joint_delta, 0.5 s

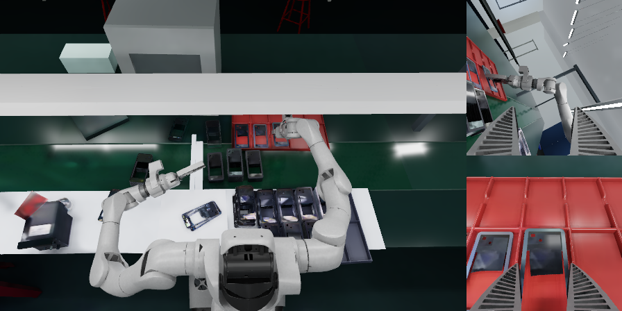R joints -17 -31 -41 -66 83 -60 -40, 744 -247 51, 54 -1 -84, -2 -100 1, 75. L joints 84 47 -12 -95 -87 57 -58, 435 157 247, 37 -91 16, -43 -2 90, 90. Camera -172 48 1279, 53 -2 -85, -2 -100 1

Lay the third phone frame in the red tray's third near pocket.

R503507482527475520534490 L500500500500500500500501
